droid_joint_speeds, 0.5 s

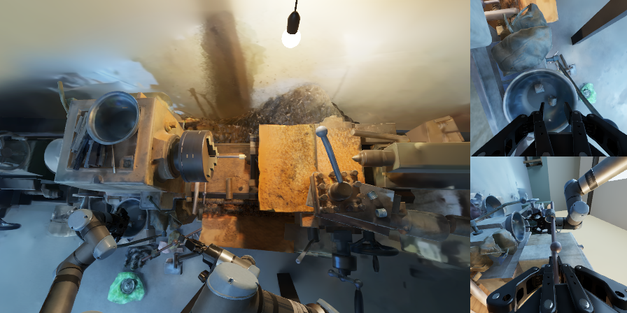R joints -34 -143 -131 91 95 -85, 418 173 123, 48 87 -4, 10 -1 100, 11. L joints -51 -117 -111 -44 96 144, 486 508 -20, -11 6 -99, -96 27 12, 42. Camera 506 -167 1050, 24 11 -97, -7 -99 -13

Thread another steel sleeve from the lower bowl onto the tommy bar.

[0.00, 0.00, 0.00, 0.00, 0.00, 0.00, 1.00, 0.03, -0.09, 0.03, 0.05, 0.00, 0.11, 0.51]
